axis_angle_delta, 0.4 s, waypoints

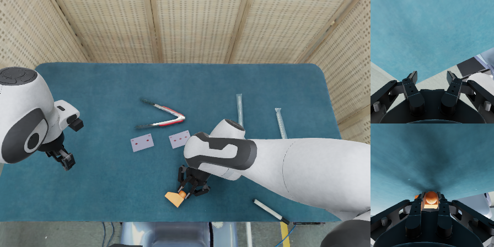R 310 -7 25, -56 41 -72, -59 -81 0, 25. L 363 382 209, -29 17 -94, -51 -86 0, 65. Camera 248 2 856, 37 1 -93, 6 -100 2

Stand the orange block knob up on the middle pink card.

right position: 0.1 -0.1 2.2; rotation: -0.90 0.43 0.05 0.5; gripper: 0.0
left position: 0.0 0.0 0.0; rotation: 0.94 0.34 0.03 0.1; gripper: 6.5
